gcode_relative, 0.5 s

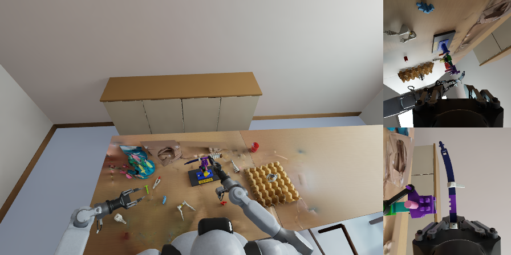R 580 -65 254, 89 45 0, 2 -4 100, 14. L 349 327 295, 50 -80 -33, 85 39 34, 43. Camera -54 53 1290, 66 -1 -75, -4 -100 -2

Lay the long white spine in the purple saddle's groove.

T1 G91 G1 X3.5 Y4.2 Z-10.6 A-2.2 B-0.5 C-0.1 S0.0
T2 G91 G1 X0.0 Y0.0 Z0.0 A0.0 B0.0 C0.0 S42.9
